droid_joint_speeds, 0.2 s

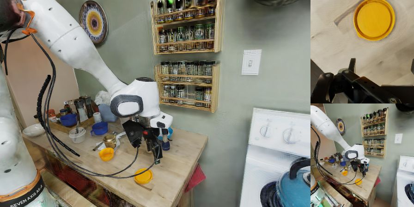R joints -14 5 -22 -144 8 150 -9, 373 -277 79, 2 1 -100, 58 82 2, 87. Camera -72 -617 540, 77 53 -36, 54 -84 -8

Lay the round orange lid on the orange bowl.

[-0.01, 0.26, 0.04, 0.02, 0.24, 0.15, -0.05, 0.00]
